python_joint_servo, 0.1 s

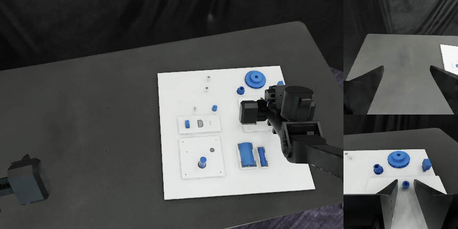R joints -12 113 53 25 0 0, 479 -359 38, 79 -18 -58, -22 -98 0, 28. L joints -1 71 75 -44 0 -1, 357 241 291, 77 -2 -64, -1 -100 2, 86. Camera 152 -6 749, 44 -10 -89, -25 -97 -1
right.servo_j([-0.218, 1.966, 0.917, 0.428, -0.002, -0.002])
right.gripper.move(0.028)
left.servo_j([-0.019, 1.236, 1.308, -0.765, 0.004, -0.020])
left.gripper.move(0.086)

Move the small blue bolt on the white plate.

right.servo_j([-0.215, 1.978, 0.910, 0.445, 0.003, 0.001])
right.gripper.move(0.027)
